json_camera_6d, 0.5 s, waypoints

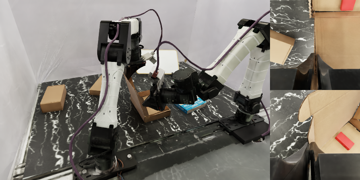R 41 49 665, -86 0 51, 40 -62 67, 3. L -31 -65 826, 7 84 53, 34 48 -81, 1. Camera 506, 0 -86 -51
{"right": {"position": [0.041, 0.049, 0.665], "rotation": [-0.317, -0.786, -0.531, 0.404, -0.618, 0.674], "gripper": 0.003}, "left": {"position": [-0.031, -0.065, 0.826], "rotation": [0.937, -0.241, 0.253, 0.342, 0.479, -0.808], "gripper": 0.001}}

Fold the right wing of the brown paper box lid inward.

{"right": {"position": [0.043, 0.038, 0.675], "rotation": [-0.318, -0.762, -0.564, -0.032, -0.586, 0.809], "gripper": 0.000}, "left": {"position": [-0.028, -0.063, 0.828], "rotation": [0.945, -0.237, 0.224, 0.315, 0.483, -0.817], "gripper": 0.000}}
